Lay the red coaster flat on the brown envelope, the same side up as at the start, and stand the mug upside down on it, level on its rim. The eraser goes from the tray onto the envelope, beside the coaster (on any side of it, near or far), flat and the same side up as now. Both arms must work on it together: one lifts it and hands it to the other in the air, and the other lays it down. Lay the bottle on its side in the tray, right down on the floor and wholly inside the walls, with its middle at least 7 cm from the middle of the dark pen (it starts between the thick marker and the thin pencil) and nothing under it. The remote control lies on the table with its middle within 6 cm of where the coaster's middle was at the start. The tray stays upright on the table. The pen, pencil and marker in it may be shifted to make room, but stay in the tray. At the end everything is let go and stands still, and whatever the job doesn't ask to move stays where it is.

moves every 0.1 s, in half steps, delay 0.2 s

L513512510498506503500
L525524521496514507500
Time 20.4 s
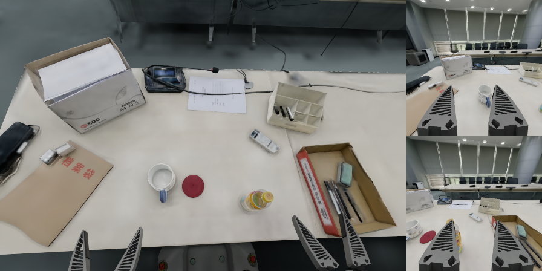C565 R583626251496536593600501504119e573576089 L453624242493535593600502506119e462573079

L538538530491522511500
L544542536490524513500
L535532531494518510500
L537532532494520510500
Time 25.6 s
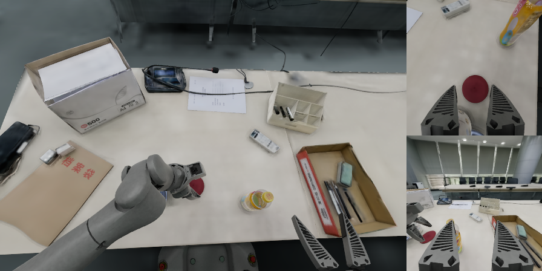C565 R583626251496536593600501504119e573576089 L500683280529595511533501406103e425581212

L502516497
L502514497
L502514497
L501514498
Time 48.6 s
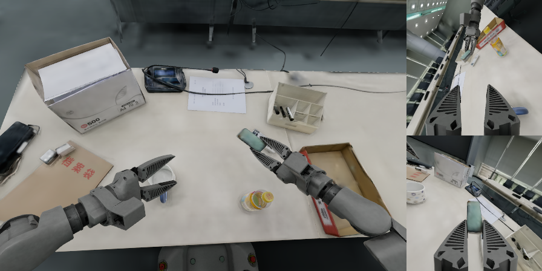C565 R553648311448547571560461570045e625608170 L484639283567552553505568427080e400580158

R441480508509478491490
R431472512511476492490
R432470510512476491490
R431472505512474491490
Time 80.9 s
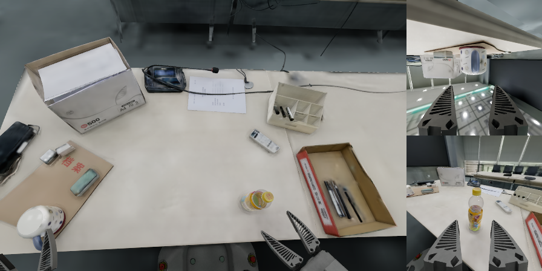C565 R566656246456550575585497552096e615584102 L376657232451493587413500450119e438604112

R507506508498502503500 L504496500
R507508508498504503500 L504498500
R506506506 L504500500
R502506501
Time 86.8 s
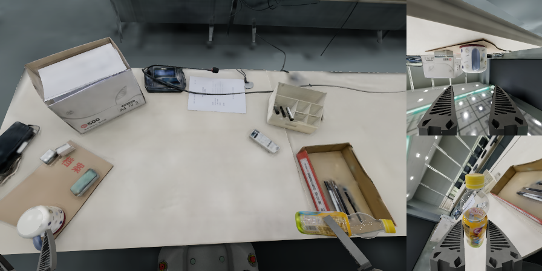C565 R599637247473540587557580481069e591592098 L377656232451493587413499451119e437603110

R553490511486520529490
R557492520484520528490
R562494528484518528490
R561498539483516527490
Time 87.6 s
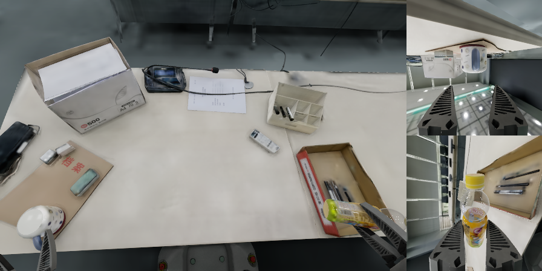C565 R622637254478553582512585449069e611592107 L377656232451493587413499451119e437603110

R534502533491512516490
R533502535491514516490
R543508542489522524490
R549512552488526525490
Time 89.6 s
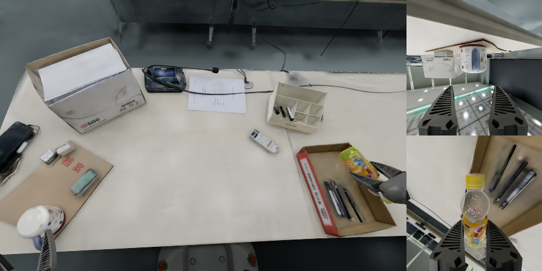C565 R658660292505580560417537458069e625608164 L377656232451493587413499451119e437603110

R501514510498504503490
R501516510498506503490
R501512510498506503490
R504506509
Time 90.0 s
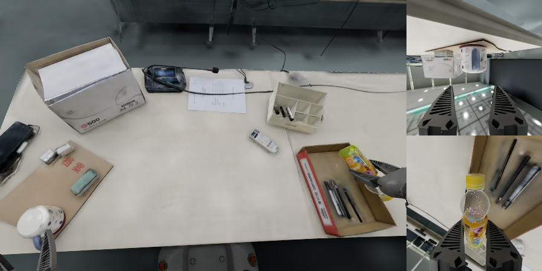C565 R660663294506582557414533462069e625608170 L377656232451493587413499451119e437603110

R506506510499504502490
R504508509
R504506509
R502504508502502501490
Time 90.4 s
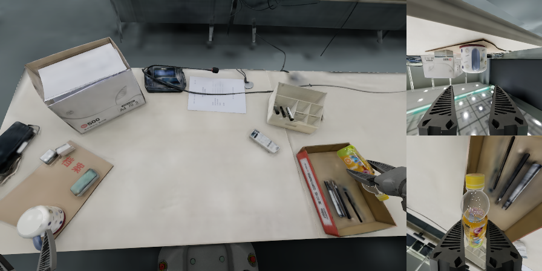C565 R660665295506583556412531463069e624608172 L377656232451493587413499451119e437603110

R502500508
R502496508
R501496507
R501496507
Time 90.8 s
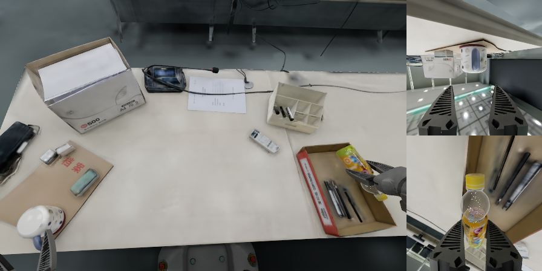C565 R661666295505583555412530464069e624608173 L377656232451493587413499451119e437603110

R501496507
R499496506
R500498504
R498498503
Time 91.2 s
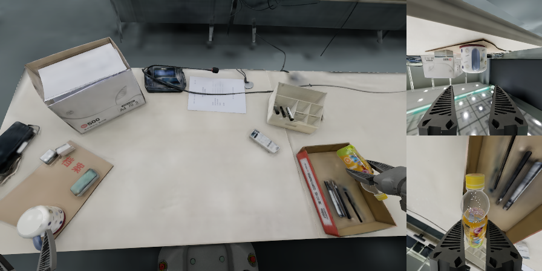C565 R661666295506583556412530464069e624608173 L377656232451493587413499451119e437603110

hold
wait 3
R500528500
R500550500
R501544498
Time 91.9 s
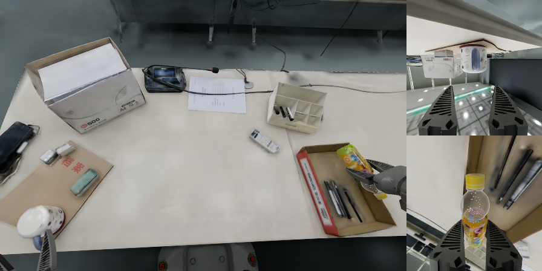C565 R661666296506582556412531464069e623608173 L377656232451493587413499451119e437603110

R503536499
R502534501
R501534498e477514508
R501528498e479512509
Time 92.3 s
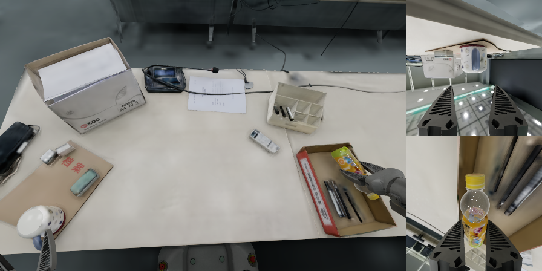C565 R660675296506582556412531464069e620611173 L377656232451493587413499451119e437603110

R495524497
R497514496
R502512497
R504514497
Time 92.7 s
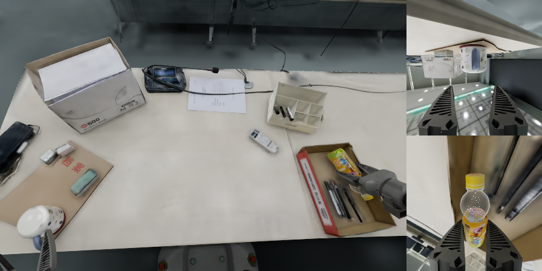C565 R660679296506582556412531464069e617612173 L377656232451493587413499451119e437603110

R504514497
R504512500
R504514500
R504512497
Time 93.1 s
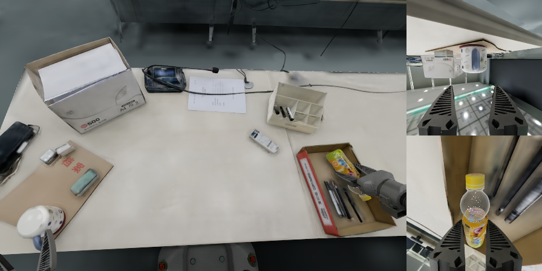C565 R660681296505582556412530464069e617613174 L377656232451493587413499451119e437603110

R504506497498502499514
R504504497498502499511
R506502497498502499510
R507504495
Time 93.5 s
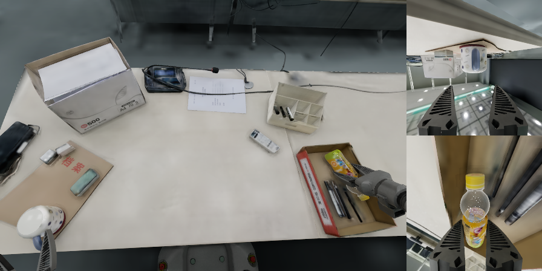C565 R660683297506582556412530464073e616613174 L377656232451493587413499451119e437603110

R506504494
R505502496
hold
hold
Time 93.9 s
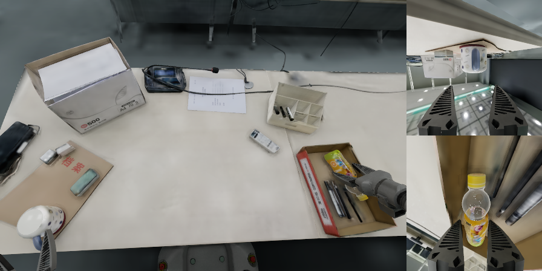C565 R660683296506583556412530465078e616613174 L377656232451493587413499451119e437603110

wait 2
R496480486501498498500
R492458473502494497500
R488454468500486491500
R484462471501480487500
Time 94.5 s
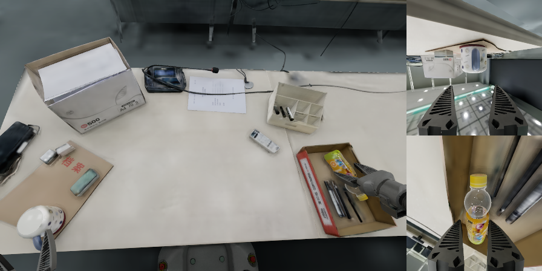C565 R661679296507582557412532465078e617613172 L377656232451493587413499451119e437603110

R482470483502474480500
R479480493504468477500
R478490502505466475500
R483496509506466473500
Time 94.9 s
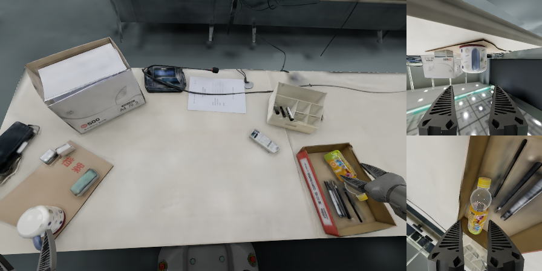C565 R658671292508580559422542454078e621611164 L377656232451493587413499451119e437603110

R482500515506466473500
R481504517505466475500
R482504515503468474500
R480502516506468473500
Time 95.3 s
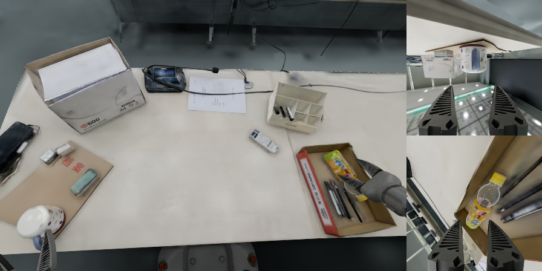C565 R655670295507576564443556440078e624609158 L377656232451493587413499451119e437603110

R475498516506468473500
R473500512506468473500e525478484
R468496512507468474500
R466496511506466473500
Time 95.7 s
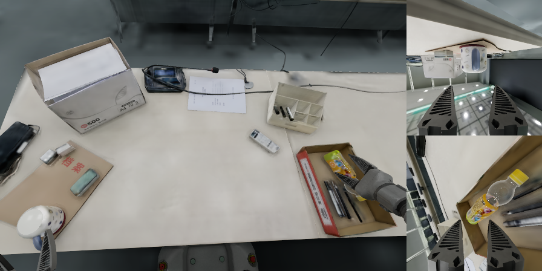C565 R651670299507572569469567433078e628605156 L377656232451493587413499451119e437603110

R461494508506466473500
R460492510506468473500
R452490508506468476500
R449484508506466476500
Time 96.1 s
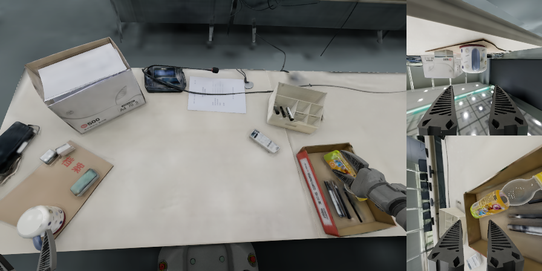C565 R645668302505568573498573432078e632601154 L377656232451493587413499451119e437603110

R446486507506466476500
R444486506506466476500
R441484504506466476500
R439482503505466475500
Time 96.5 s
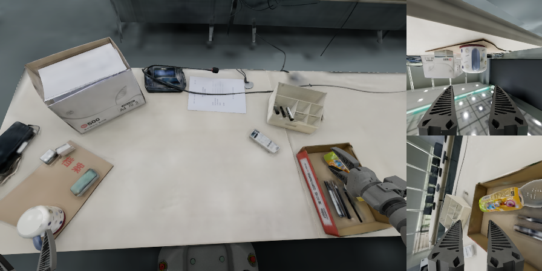C565 R636665305500564577525575438078e636597153 L377656232451493587413499451119e437603110

R439484503506466476505e511484504
R438486504506466476505e510486506
R439492503506466476500
R442490506506466476500
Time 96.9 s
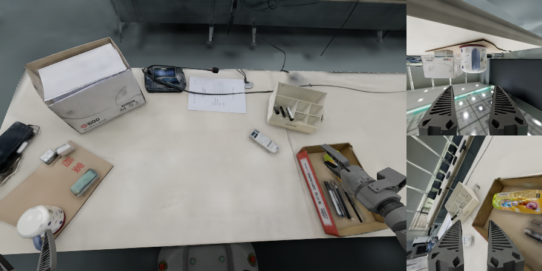C565 R626661306494560579551570451081e639593154 L377656232451493587413499451119e437603110

R446492507506466476500
R447490509508466477500
R451494509508466477500
R456498510508466477500
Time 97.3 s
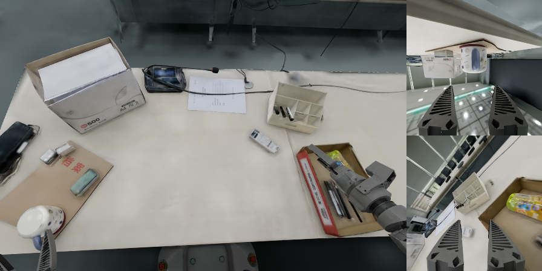C565 R616659307486558580573561468082e642589157 L377656232451493587413499451119e437603110

R458498513508466477500e496506523
R460498514508468477500e492514523
R460504514507468479505
R462506515507468479505
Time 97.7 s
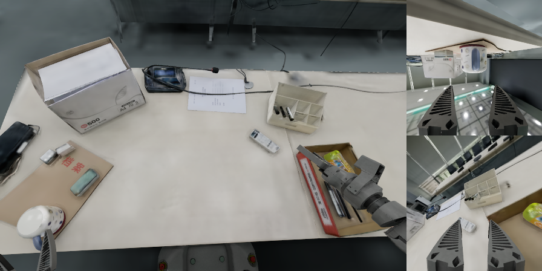C565 R608660309477557579587548490082e643587161 L377656232451493587413499451119e437603110

R467504518508468477500
R468506521508466477500e487518532
R469508522508466477500e481526533
R466514520508468482500
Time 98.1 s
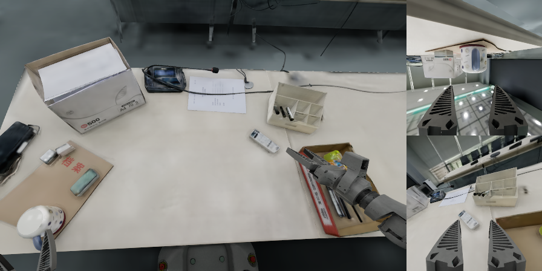C565 R601663311469558575594532514086e642588167 L377656232451493587413499451119e437603110

R465516522508468482500
R468514525507468479500
R466512532507470479500
R468510533507474483500
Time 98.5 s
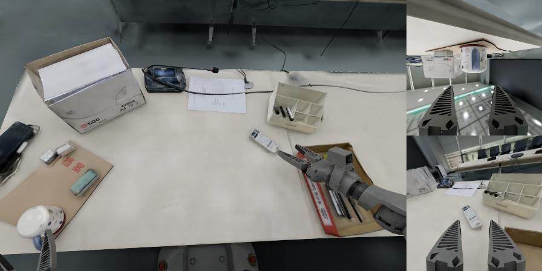C565 R593669314460561569591514540086e639592175 L377656232451493587413499451119e437603110

R474506527506482490500
R480504523503490495500
R482508520502494497500
R484508516502494497500
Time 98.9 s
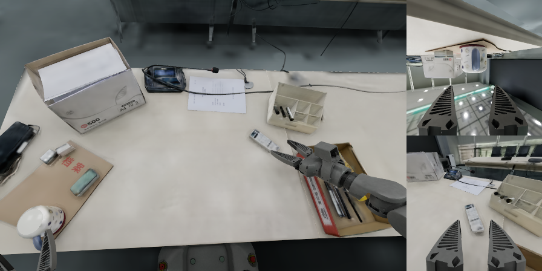C565 R589673318457563565585503553086e635595182 L377656232451493587413499451119e437603110

R484508512
R487504511500496500500
R487504507
R489504508501496498500
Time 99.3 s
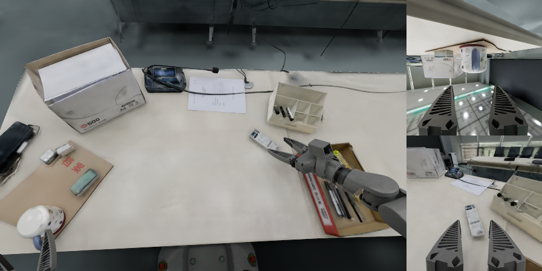C565 R587675321457563564583501555086e633597185 L377656232451493587413499451119e437603110

R490506506
R489504508
R491502504
R492500502
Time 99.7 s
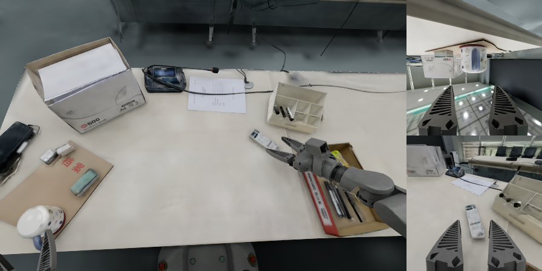C565 R586676322457563564583500556086e631598186 L377656232451493587413499451119e437603110

R496498500
R496498500
R494500499
R497500498
R497500498
hold
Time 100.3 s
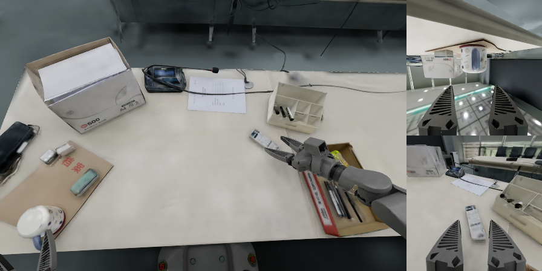C565 R585676323456563564583500556086e630598187 L377656232451493587413499451119e437603110

hold
R488516514
R477530524
R475526529
R484508521
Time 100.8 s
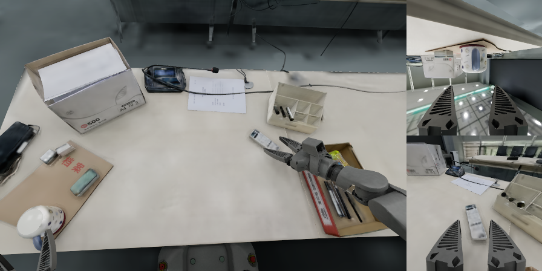C565 R584679324456564564582500557086e629599188 L377656232451493587413499451119e437603110

R486508517
R487512516
R487512516
R489508515
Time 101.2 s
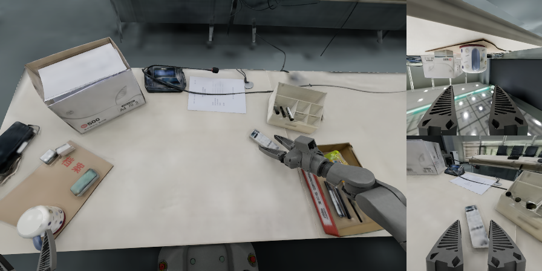C565 R581683327456563564582500557086e624602192 L377656232451493587413499451119e437603110

R491508511
R492506510
R492506510
R492506510
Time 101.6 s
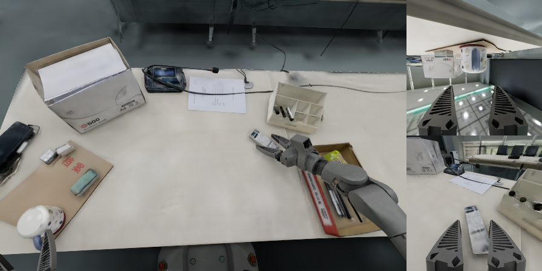C565 R579685329456563564582500557086e621603194 L377656232451493587413499451119e437603110

R493506508
R494502506
R495500504501498498460
R499500502501498498460
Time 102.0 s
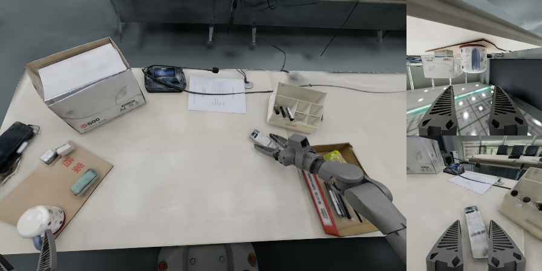C565 R578686331456563564582500557086e619604196 L377656232451493587413499451119e437603110

R499498502500500500463
R500500500500500500480
R500500500500500500480
R500500500500500500480
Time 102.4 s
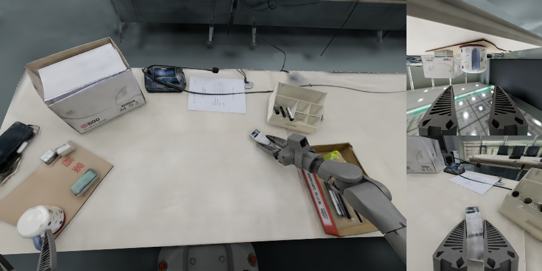C565 R578686331456563564582500557051e619604196 L377656232451493587413499451119e437603110

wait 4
R497478489
R496458479
R485464466
R465480455
R459488454
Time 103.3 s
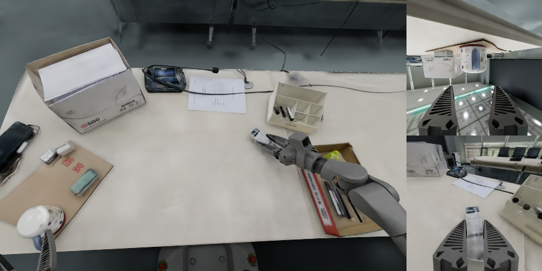C565 R575680329455562564581500558051e622602193 L377656232451493587413499451119e437603110

R456498460
R448504462
R442506461
R460504473
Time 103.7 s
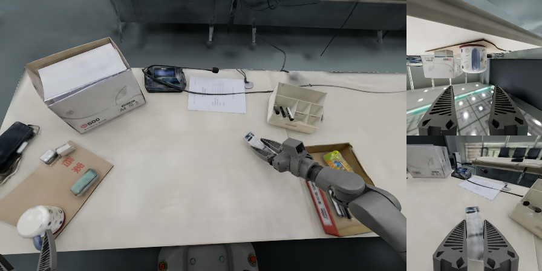C565 R565677321455563564581499558051e626602188 L377656232451493587413499451119e437603110

R462506474e485518482
R452506471e481522480
R437510458
R459508470
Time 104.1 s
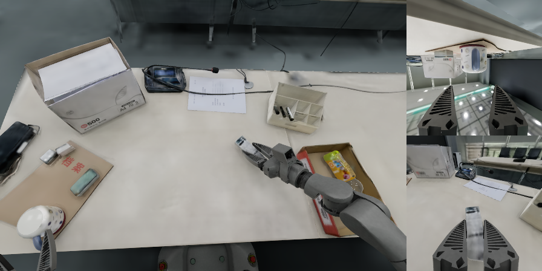C565 R553677315455563564582500558051e624605185 L377656232451493587413499451119e437603110

R458508469
R451508466
R437508458
R458508469
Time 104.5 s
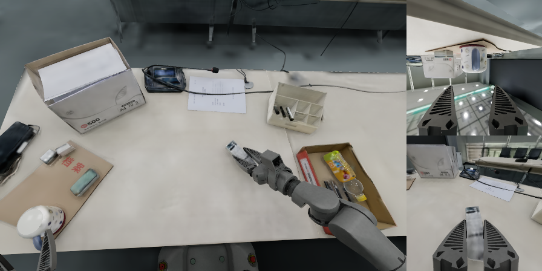C565 R545677310455563564582499558051e621608182 L377656232451493587413499451119e437603110

R458506469
R451506466
R438504459
R461504471e473520483
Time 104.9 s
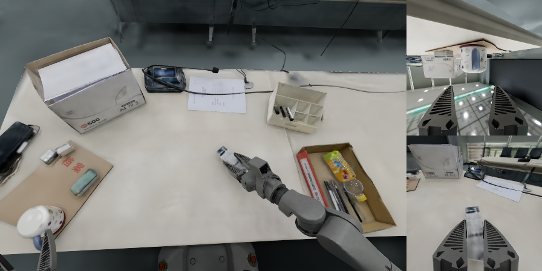C565 R534677304455563564582500558051e618611180 L377656232451493587413499451119e437603110

R461504471e470520481
R451504466
R438502459
R461502471
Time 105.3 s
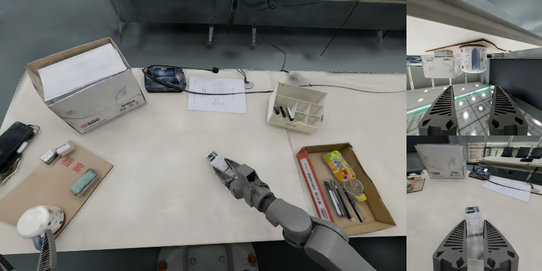C565 R524677298455563564582500558051e612615178 L377656232451493587413499451119e437603110

R461502471
R454506467
R440504460
R462502474
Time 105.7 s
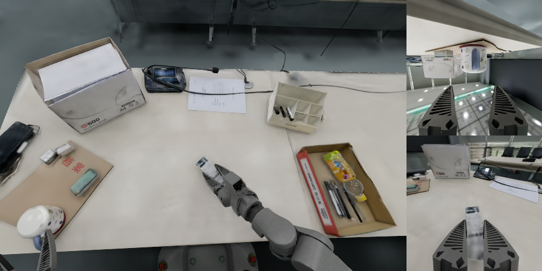C565 R513677291455563563582500558051e607618175 L377656232451493587413499451119e437603110

R467510477
R471520477
R471522477
R480516487
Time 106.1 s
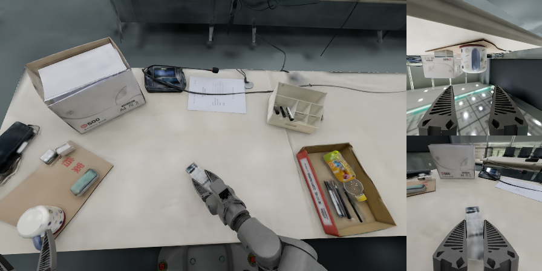C565 R503679284455563563581500558051e601620173 L377656232451493587413499451119e437603110

R484512489
R494508494e483506486
R501512498e486504488
R500520496
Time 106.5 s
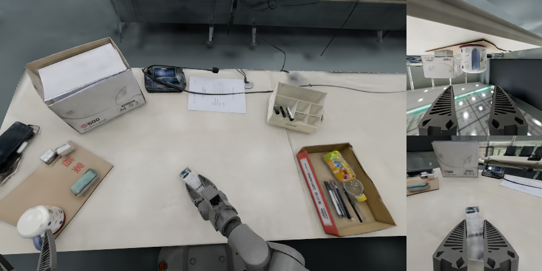C565 R499680282455563563581500558051e598621172 L377656232451493587413499451119e437603110

R497520494
R495516493
R497514494
R497514494
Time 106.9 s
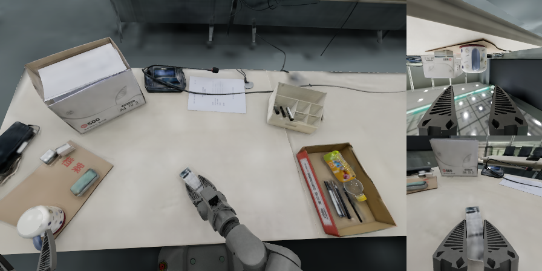C565 R499683282456563564582499557051e596622170 L377656232451493587413499451119e437603110

R497514494
R497512494
R498508495500500500530
R499504497500500500530
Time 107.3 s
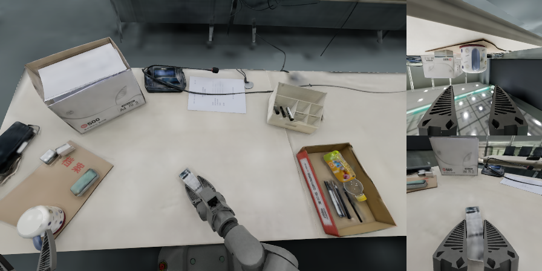C565 R498685282456563564582499557051e596622170 L377656232451493587413499451119e437603110

R500504496500500500524
R500504496
R500504496
R500504496
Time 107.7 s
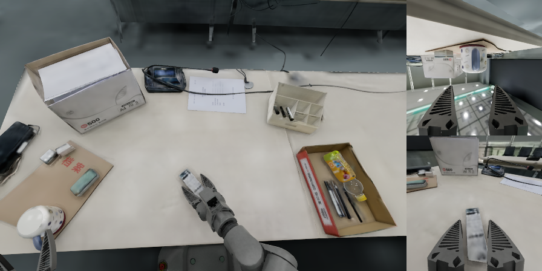C565 R498685282456563564582499557079e595622170 L377656232451493587413499451119e437603110

hold
hold
hold
hold
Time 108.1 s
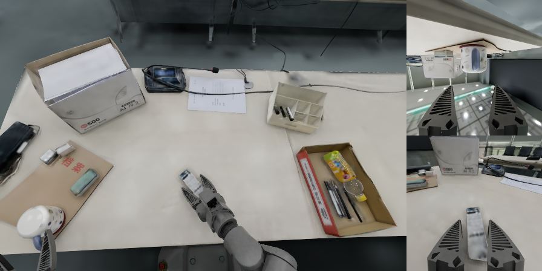C565 R498685281456563564582499557079e596622169 L377656232451493587413499451119e437603110

hold
R507478492
R511456484
R523438479
R528432474
R525436475
R523444479
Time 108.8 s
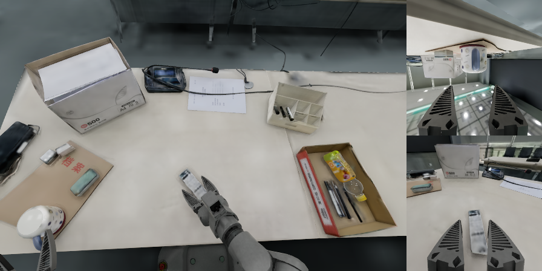C565 R499676277455563564582500558079e598621168 L377656232451493587413499451119e437603110

R517470489
R511492497e493502492
R508500502e491502495
hold
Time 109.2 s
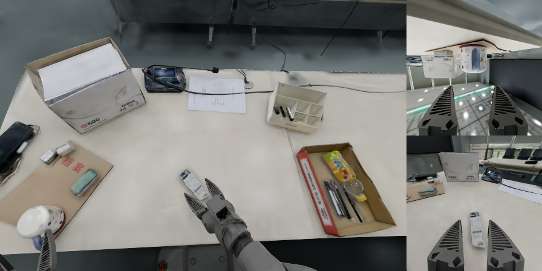C565 R502667274455563564582500558079e600621165 L377656232451493587413499451119e437603110

hold
hold
hold
hold
